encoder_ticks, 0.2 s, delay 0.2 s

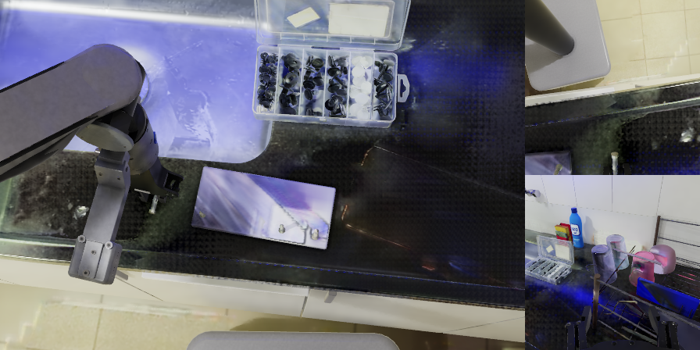R joints -50 29 92 -123 53 44 65, 258 -439 240, 90 33 -27, 34 -94 -1, 70. L joints -119 40 131 -101 1 -51 -61, 364 187 15, -9 2 -100, 19 98 1, 16. Camera 157 9 861, 27 4 -96, 2 -100 -4
1479,2383,3092,644,2646,2544,2782,70,692,2505,3541,903,2057,1473,1353,16

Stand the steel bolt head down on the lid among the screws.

1479,2383,3092,644,2646,2544,2782,70,710,2506,3537,907,2070,1473,1364,8
